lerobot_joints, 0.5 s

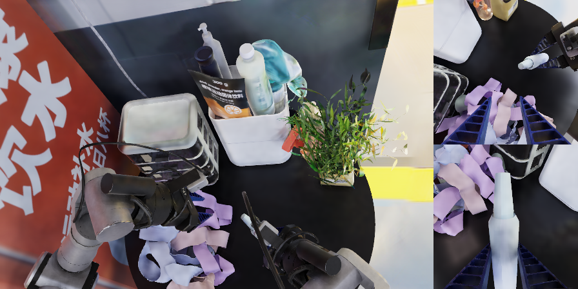R joints -18 -54 38 -115 -53 39 -103, 366 -98 115, 43 61 -67, 83 -55 4, 38. L joints -48 28 -19 -116 52 104 89, 395 31 271, 27 -42 -86, -84 -54 0, 45. Camera 158 -219 1063, 44 26 -86, 11 -96 -24
{"right_j1.pos": -18.0, "right_j2.pos": -54.2, "right_j3.pos": 37.8, "right_j4.pos": -115.5, "right_j5.pos": -52.6, "right_j6.pos": 39.0, "right_j7.pos": -103.3, "right_grip.pos": 37, "left_j1.pos": -48.4, "left_j2.pos": 27.9, "left_j3.pos": -18.7, "left_j4.pos": -116.2, "left_j5.pos": 52.3, "left_j6.pos": 103.9, "left_j7.pos": 89.0, "left_grip.pos": 43}

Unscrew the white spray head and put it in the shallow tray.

{"right_j1.pos": -0.9, "right_j2.pos": -42.9, "right_j3.pos": 33.3, "right_j4.pos": -114.8, "right_j5.pos": -39.4, "right_j6.pos": 19.1, "right_j7.pos": -103.9, "right_grip.pos": 0, "left_j1.pos": -63.3, "left_j2.pos": 27.8, "left_j3.pos": -31.7, "left_j4.pos": -102.0, "left_j5.pos": 62.8, "left_j6.pos": 101.3, "left_j7.pos": 97.3, "left_grip.pos": 42}
